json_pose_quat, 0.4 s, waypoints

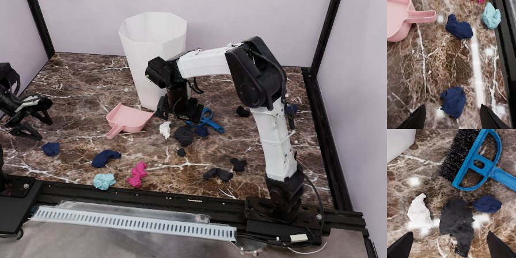R 274 -89 72, 28 -1 -96, -12 -99 -3, 92. L 164 316 90, -1 -61 -79, -100 1 1, 64. Camera -486 -221 767, 72 9 -69, 12 -99 0
{"right": {"position": [0.274, -0.089, 0.072], "rotation": [0.006, -0.988, 0.064, -0.143], "gripper": 0.092}, "left": {"position": [0.164, 0.316, 0.090], "rotation": [0.233, 0.665, -0.672, 0.226], "gripper": 0.064}}

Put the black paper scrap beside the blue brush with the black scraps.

{"right": {"position": [0.270, -0.097, 0.025], "rotation": [-0.002, -0.986, 0.165, -0.007]}}
